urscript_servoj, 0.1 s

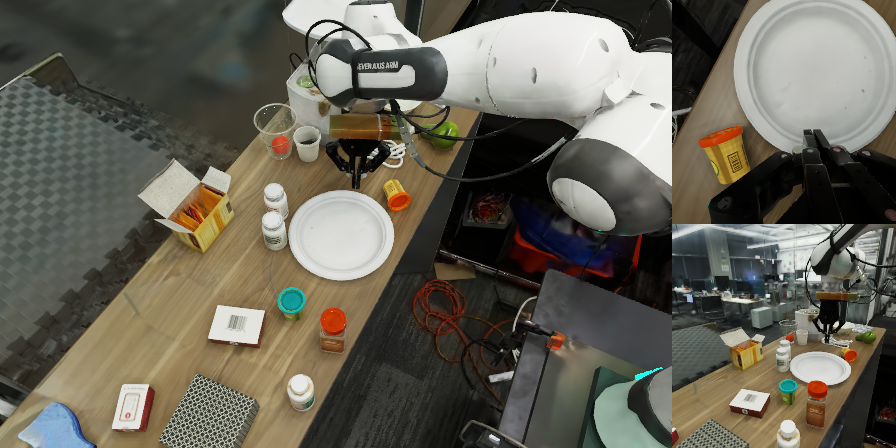R joints -2 42 -22 -85 29 108 27, 638 -155 88, -13 30 -95, 88 48 3, 0. Camera 372 400 851, 27 -48 -83, -87 -49 0
servoj([-0.0262, 0.7282, -0.3903, -1.4766, 0.5033, 1.8793, 0.4697])
rq_move(255)

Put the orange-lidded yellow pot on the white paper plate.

servoj([-0.0247, 0.7232, -0.3899, -1.4798, 0.4876, 1.8620, 0.4674])
rq_move(254)
